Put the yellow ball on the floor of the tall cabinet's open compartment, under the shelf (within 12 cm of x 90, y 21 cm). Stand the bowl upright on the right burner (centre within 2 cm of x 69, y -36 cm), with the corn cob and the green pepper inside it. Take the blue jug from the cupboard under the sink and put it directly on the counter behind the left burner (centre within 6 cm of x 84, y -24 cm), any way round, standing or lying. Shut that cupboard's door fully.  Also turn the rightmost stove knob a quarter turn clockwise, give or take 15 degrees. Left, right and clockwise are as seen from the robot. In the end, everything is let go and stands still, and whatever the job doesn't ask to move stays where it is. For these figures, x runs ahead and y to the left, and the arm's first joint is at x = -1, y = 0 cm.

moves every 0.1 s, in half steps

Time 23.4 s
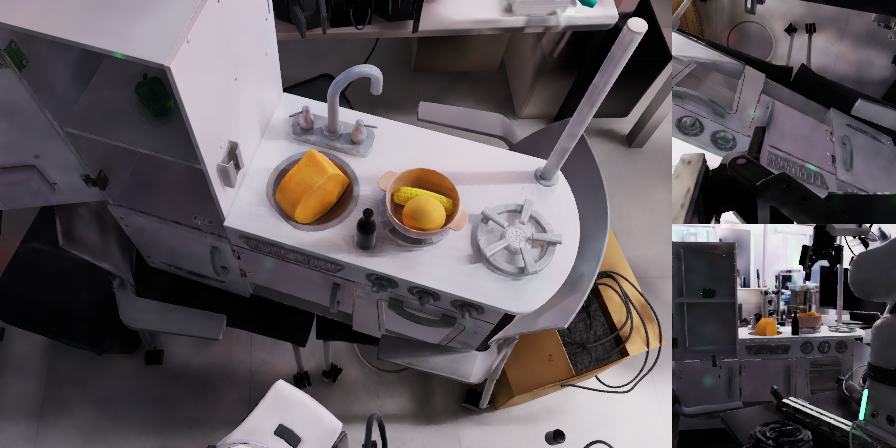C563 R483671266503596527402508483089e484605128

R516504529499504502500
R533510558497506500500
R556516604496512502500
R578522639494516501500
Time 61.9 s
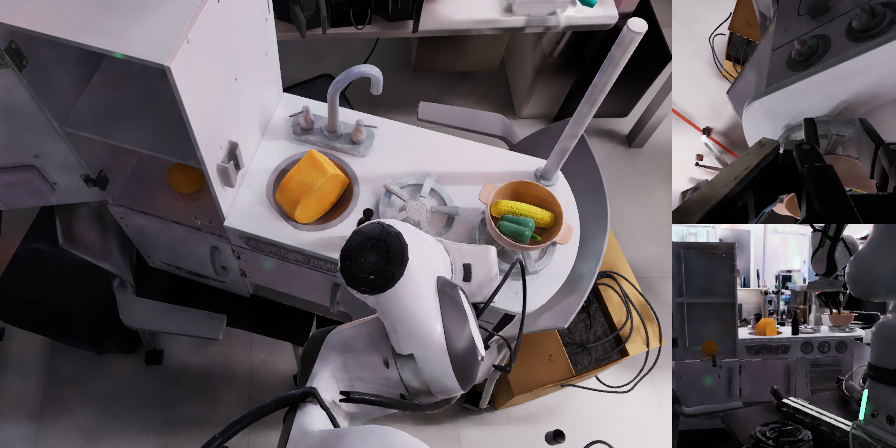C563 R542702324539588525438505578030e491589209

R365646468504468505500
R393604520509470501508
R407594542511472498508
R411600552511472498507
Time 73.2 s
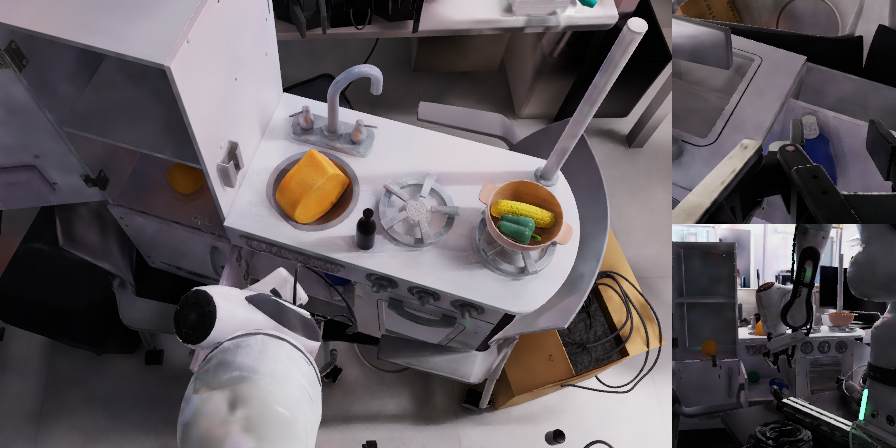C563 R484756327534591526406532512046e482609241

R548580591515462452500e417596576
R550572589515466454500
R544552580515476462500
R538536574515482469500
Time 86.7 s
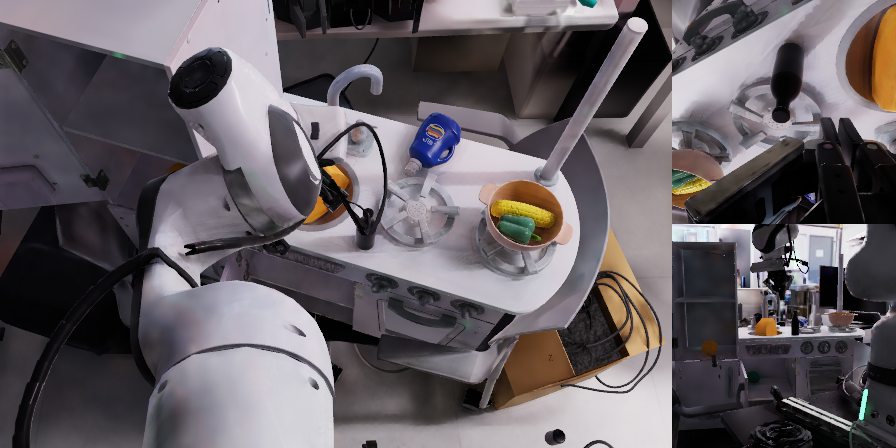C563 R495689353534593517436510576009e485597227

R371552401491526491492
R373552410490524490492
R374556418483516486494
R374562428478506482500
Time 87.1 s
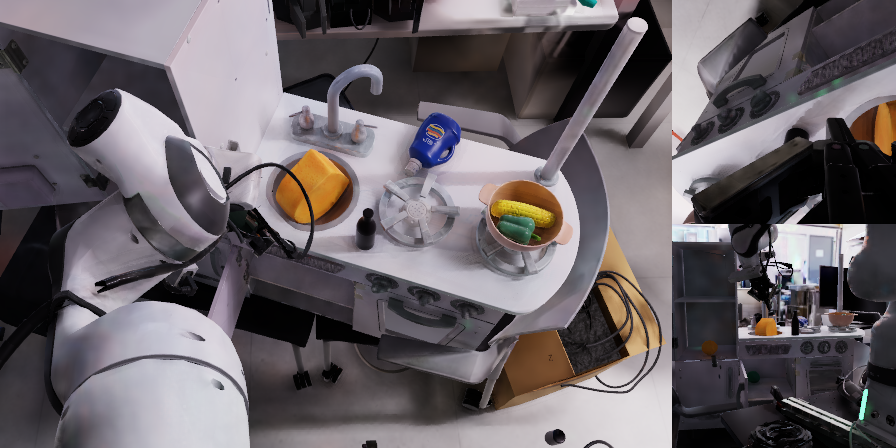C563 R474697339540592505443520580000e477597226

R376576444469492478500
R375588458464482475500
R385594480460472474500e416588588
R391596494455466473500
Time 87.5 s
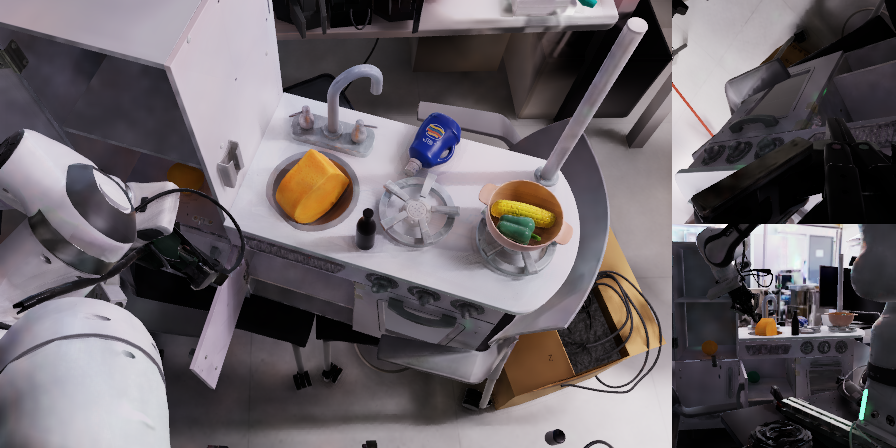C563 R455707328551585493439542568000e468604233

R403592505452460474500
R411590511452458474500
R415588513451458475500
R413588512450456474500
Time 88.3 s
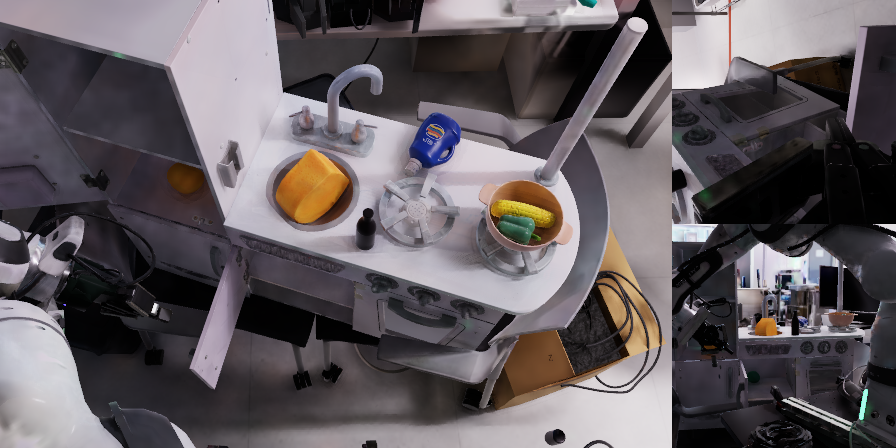C563 R431732323575564485437577513000e444636248

R503664510484488491500
R522650513492494494500
R522616518
R514588522
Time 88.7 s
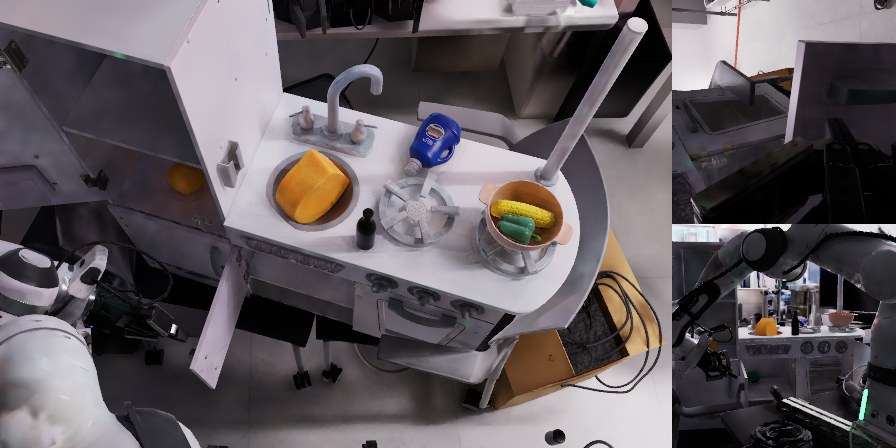C563 R434755321579558482441581504000e441654252

R501556523502494504500
R494532523504494505500
R492520521504494505500
R493518520505494503500
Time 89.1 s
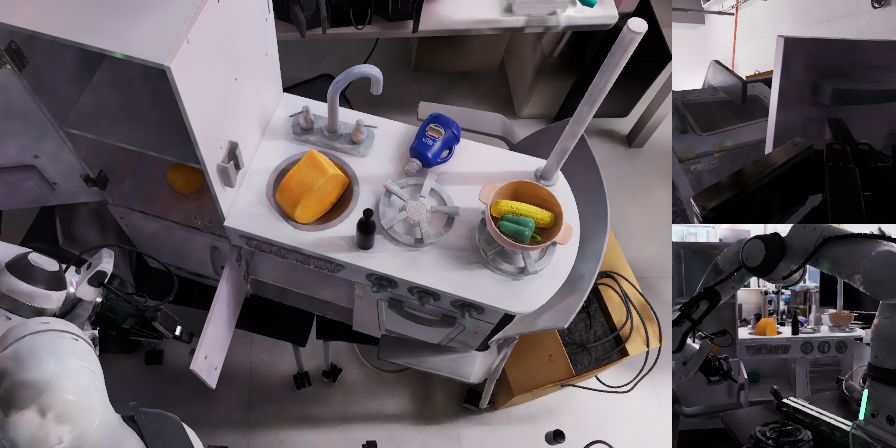C563 R434758321579559482441581504000e441657252

R494518518503494502500
R496520517503494502500
R498518513
R499512509
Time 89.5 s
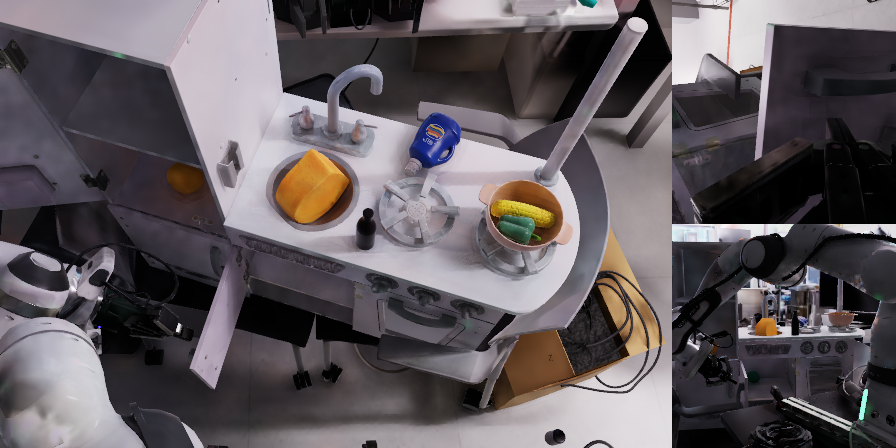C563 R434760323578560484440580504000e440658252

R497506505
R496502502
hold
hold
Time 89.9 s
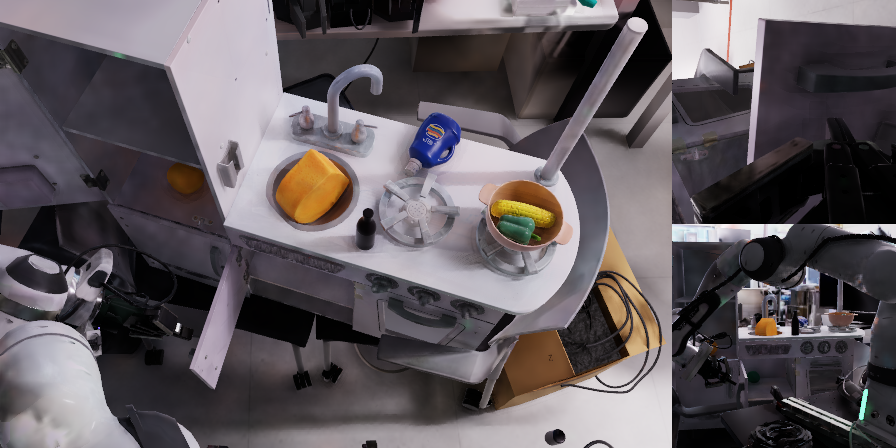C563 R433761324579560486440580504000e440658252

hold
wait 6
R523498492488492499500
R544498487477482498500
R572498482463468496500
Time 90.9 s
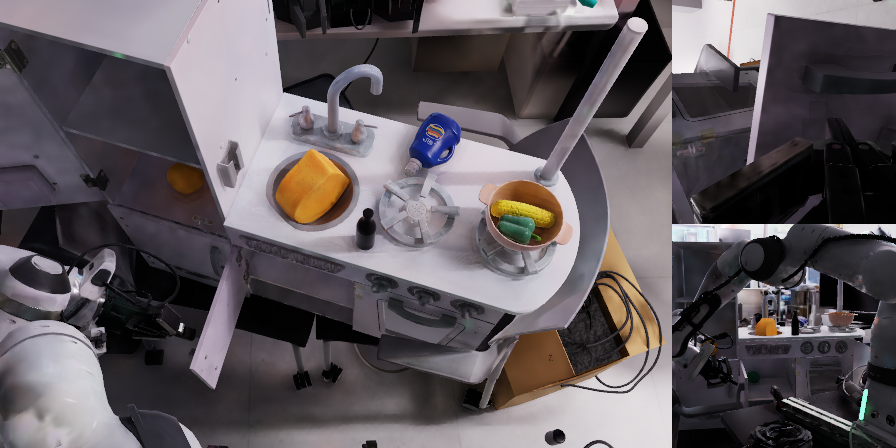C563 R436761323580558485441580496000e440658252

R591494479455458495500
R597490478449452496500
R595482477447450495500
R585480477445448495500
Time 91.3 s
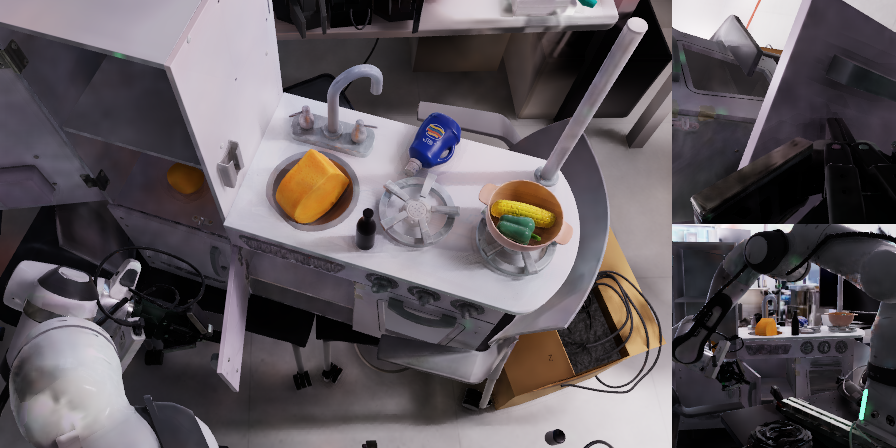C563 R449763323585551489449577463000e445653254

R575478480445448495500
R568480484443448497500
R564480489445448498500
R564482496445446498500
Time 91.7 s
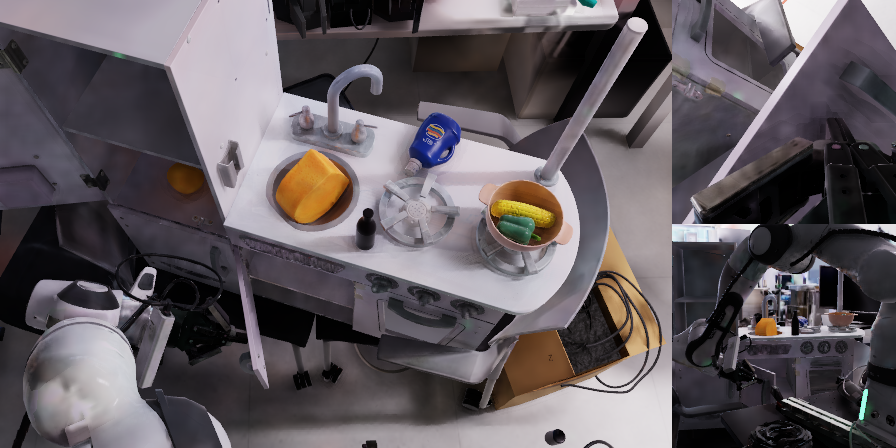C563 R459762323589546497465563431000e448648254

R564482499445446498500
R564482503447446495500
R564482506449446493500
R564484511449446489500
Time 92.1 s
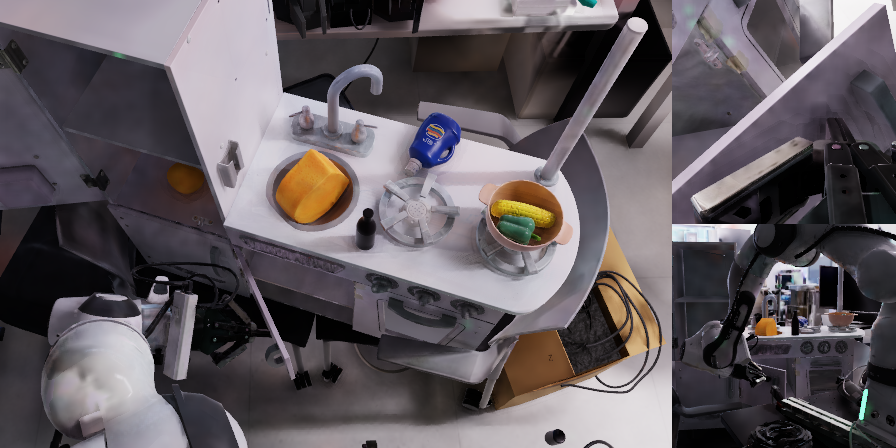C563 R469762325590542508489542410000e452643255

R563484515450444487500
R561484521454444485500
R559484524457444482500
R554484528461444482500e510454485
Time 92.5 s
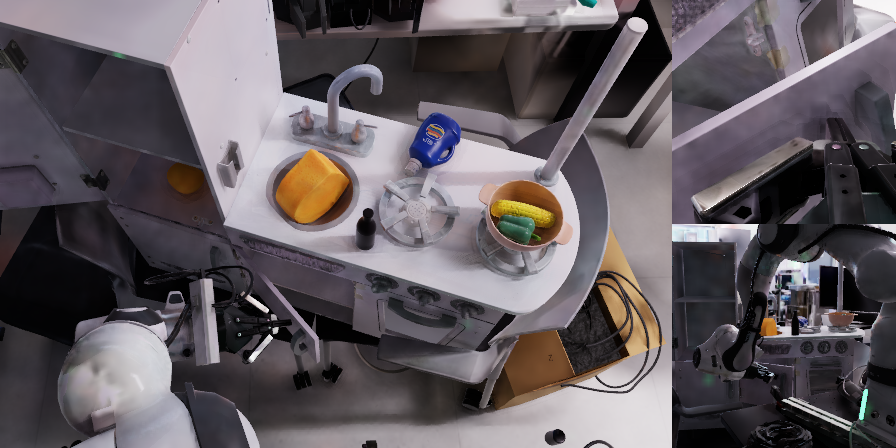C563 R478762331590536523518518403000e455640255

R550484530464446482500e509456487
R542482530467448481500
R535480530469450481500
R525480527471454482500
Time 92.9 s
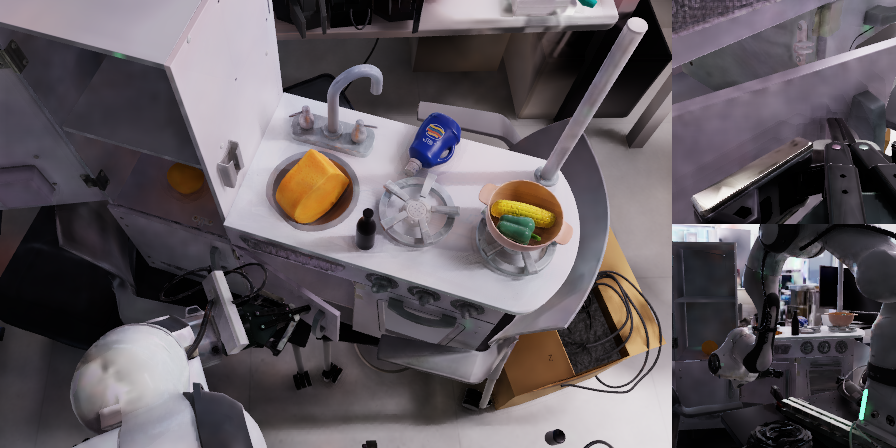C563 R487762337587531539542498409000e457639255

R520482527472456485500
R514482525475460487500
R511482525476462488500
R509484521478466489500
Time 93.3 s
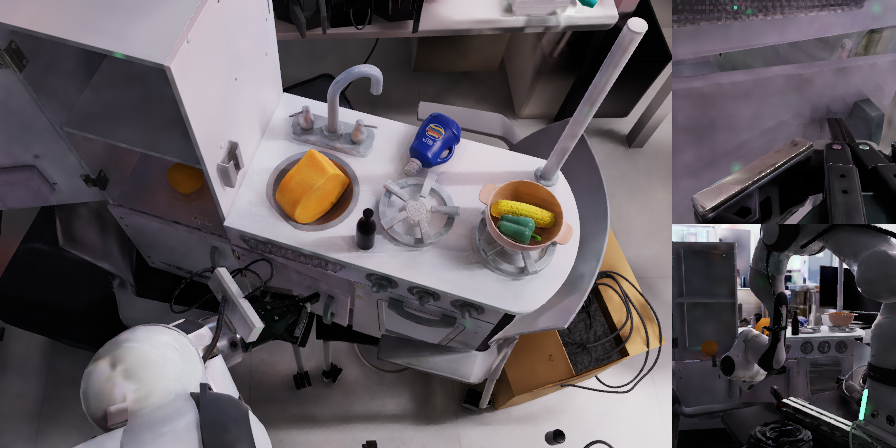C563 R491762343581529552558482420000e458637255

R506484519480470491500
R504486515483474493500
R504486512485476494500
R501488508485478497500
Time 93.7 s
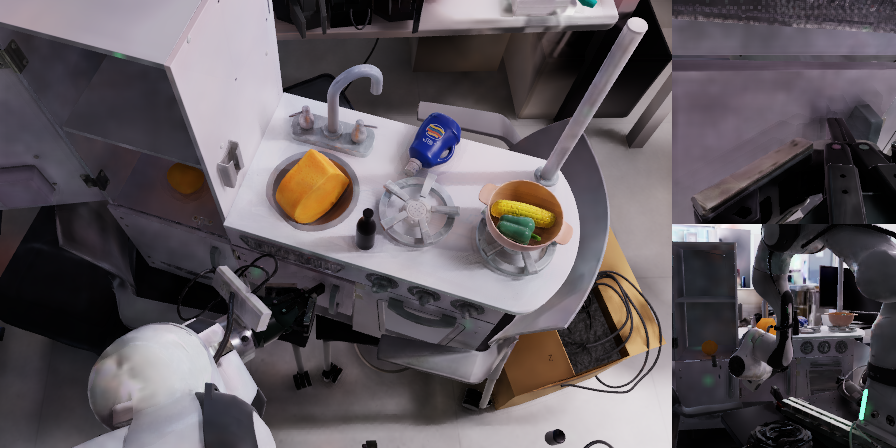C563 R493761347576528559565471430000e459637255

R501488506487482498500
R499488502490486500500
R498486503492488501500
R498486503495490504500
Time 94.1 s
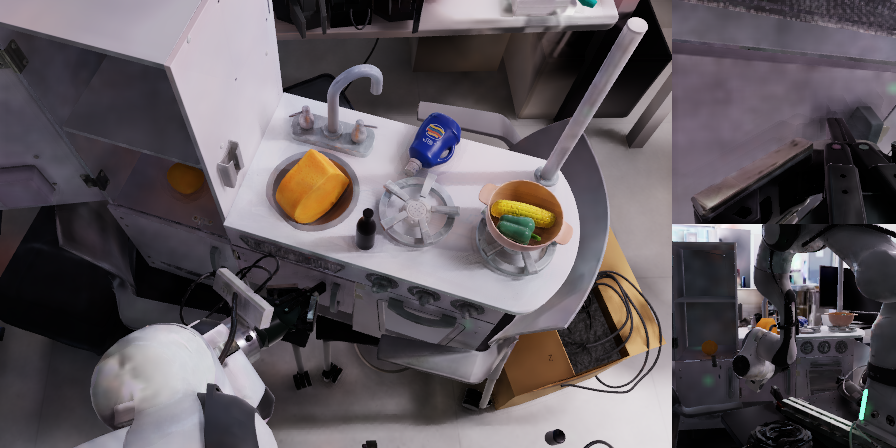C563 R493761348573529562568466435000e459636255

R498486503497492505500
R498486503499494504500
R498486503499496504500
R498486503499496504500
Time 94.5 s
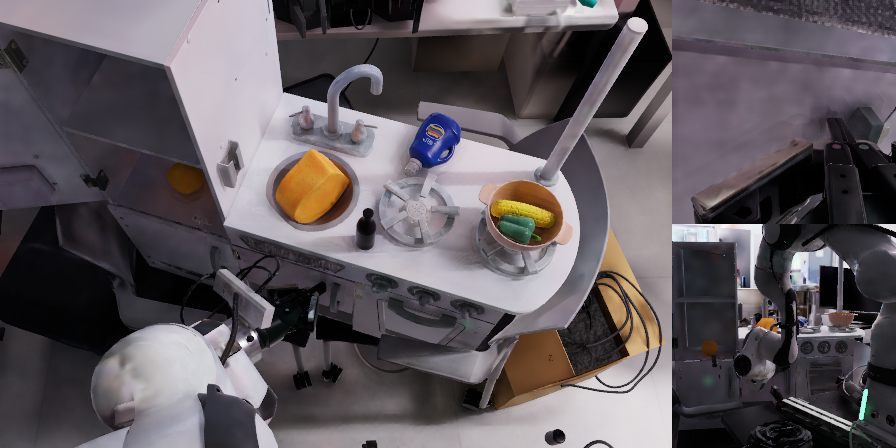C563 R493761348572530563569466437000e460635255

R498486503499496504500
R498486503
R498488503
R499492504
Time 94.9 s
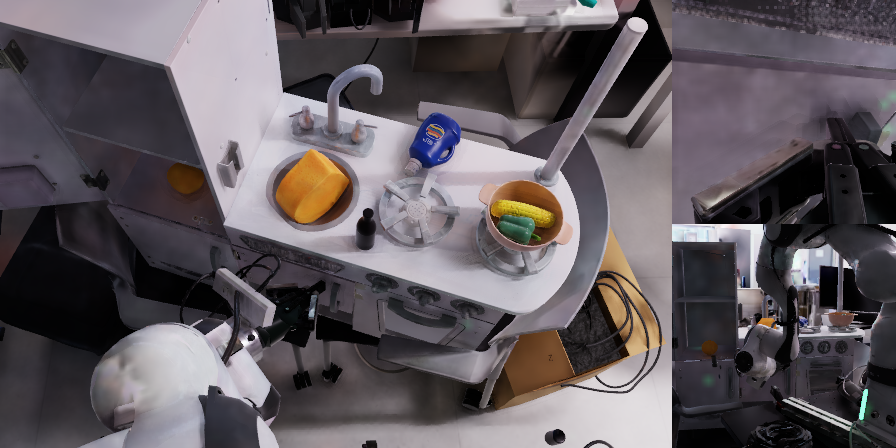C563 R493760348570531564571466438000e460633254

R500496503
hold
hold
hold
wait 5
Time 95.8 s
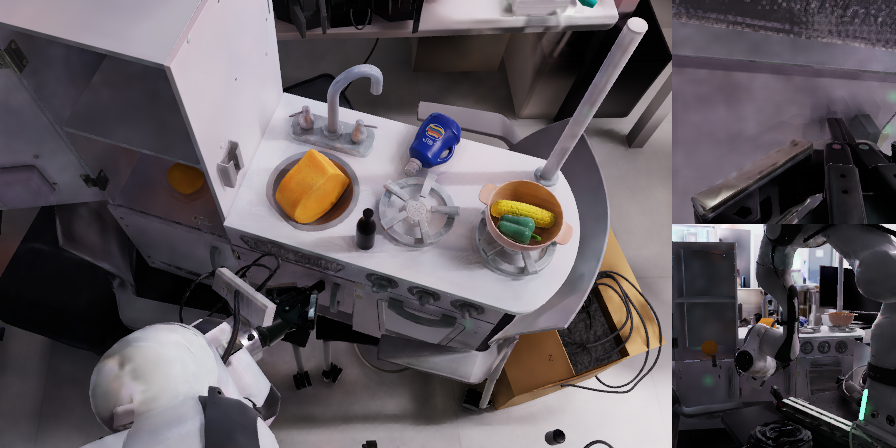C563 R492760348570532564571467438000e460633254

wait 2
R493490475
R484482450
R489458411501496498500
R494442373498492496500
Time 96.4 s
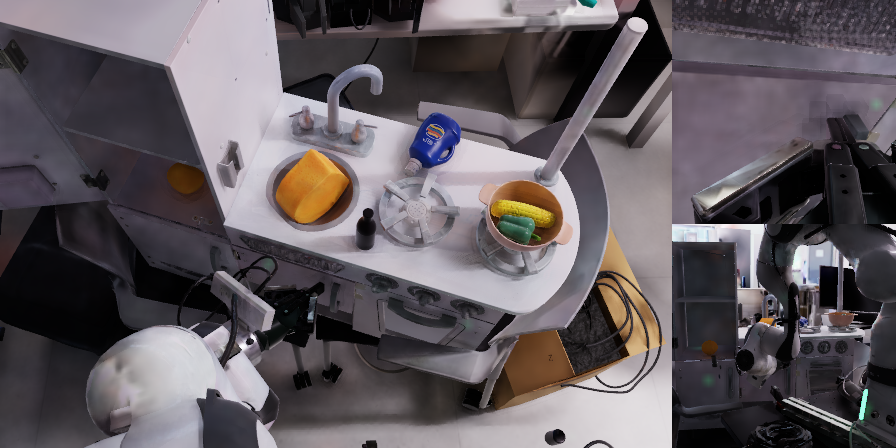C563 R492757345570531565572467438000e461629252

R528422363497484490500
R559408365496476488500
R589404377495472487514
R608408385495472487507
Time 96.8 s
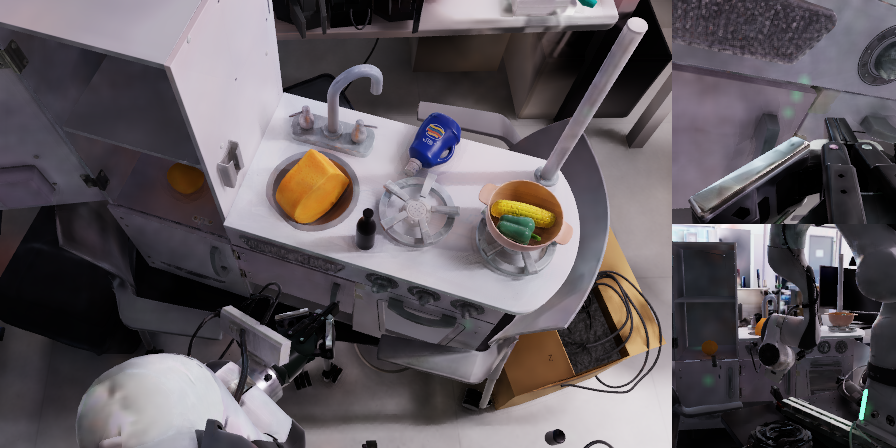C563 R498748333564528572576463447003e463617245

R614422397494474488505
R613438406493476490500
R613456421494480491507
R612470432496482492506
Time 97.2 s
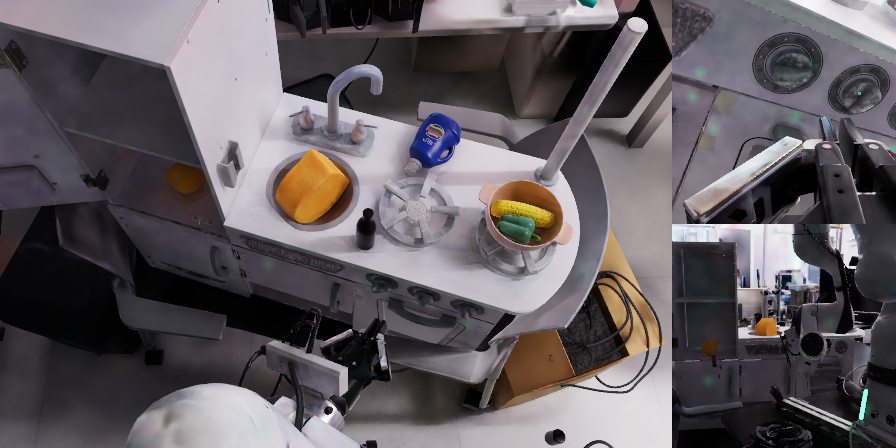C563 R520737321553526580581456461012e472606237

R608482444499484492513
R607490453499486492508
R601496461499486492516
R599498467500488493509
